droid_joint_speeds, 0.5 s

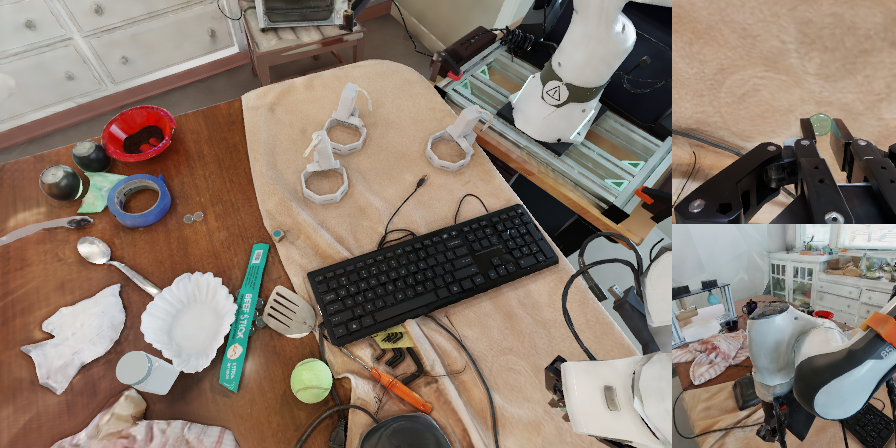R joints 31 30 1 -110 2 137 32, 525 335 80, -5 2 -100, 5 100 2, 18. Camera 772 128 638, -32 -34 -88, -74 67 1

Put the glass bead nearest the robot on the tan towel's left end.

[0.13, 0.20, 0.07, 0.33, 0.03, -0.19, 0.20, 1.00]
